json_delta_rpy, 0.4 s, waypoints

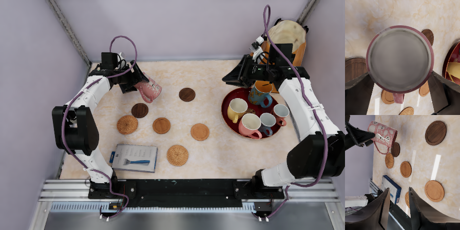R 376 -174 273, 52 71 -48, 12 -61 -78, 30. L 456 200 155, 59 -43 -69, 10 -80 59, 81. Camera -107 17 855, 49 4 -87, 1 -100 -4

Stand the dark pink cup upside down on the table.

{"right": {"position": {"x": -7.1, "y": -68.0, "z": -69.7}, "rotation": {"roll": -25.2, "pitch": 4.7, "yaw": -6.1}, "grip": 0.35}, "left": {"position": {"x": 42.4, "y": 59.1, "z": 5.9}, "rotation": {"roll": 19.5, "pitch": -4.8, "yaw": -3.9}, "grip": 0.47}}
